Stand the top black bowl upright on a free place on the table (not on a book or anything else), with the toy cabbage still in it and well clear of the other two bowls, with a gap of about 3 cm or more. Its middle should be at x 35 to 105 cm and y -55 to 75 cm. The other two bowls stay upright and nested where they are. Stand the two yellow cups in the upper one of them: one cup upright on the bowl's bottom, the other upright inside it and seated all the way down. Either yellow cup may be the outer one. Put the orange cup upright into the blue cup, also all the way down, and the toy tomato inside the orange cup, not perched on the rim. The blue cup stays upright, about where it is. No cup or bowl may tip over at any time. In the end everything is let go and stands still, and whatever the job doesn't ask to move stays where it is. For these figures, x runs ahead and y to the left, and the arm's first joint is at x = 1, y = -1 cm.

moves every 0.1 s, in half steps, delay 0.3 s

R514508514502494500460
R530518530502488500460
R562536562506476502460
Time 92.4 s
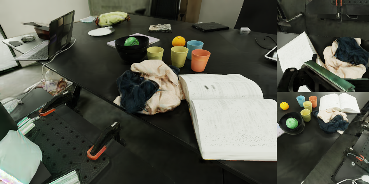C536 R497496349506596471420522555088e419410276

R590552586506466502460
R612566604506458504469
R622576616506454504479
R624582622506452506489
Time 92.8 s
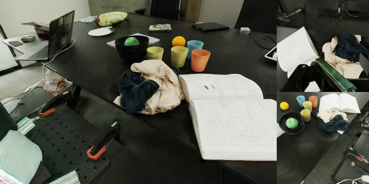C536 R500499354508596474416521550059e422409279

R624586622506450504500
R624590622506450504500
R622592620506450502500
R620598618508450502500
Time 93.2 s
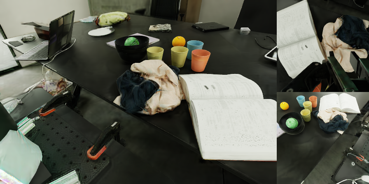C536 R516510368511598481407517532033e435407292

R618602616508450502500
R616608612508450504500
R614612610510450504500
R612616610510452504500
